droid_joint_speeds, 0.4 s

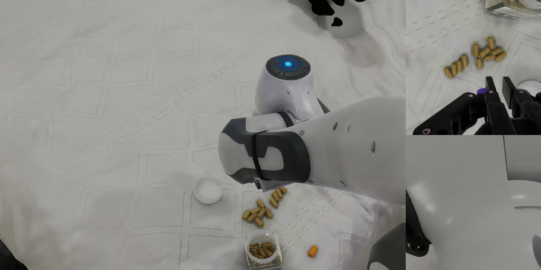R joints -8 39 -10 -102 10 141 -6, 635 -195 137, 3 -1 -100, 30 95 0, 15. Camera 268 243 1011, 49 -37 -79, -61 -80 0

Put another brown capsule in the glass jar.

[-0.06, 0.16, 0.05, 0.13, -0.02, 0.01, -0.19, 0.82]
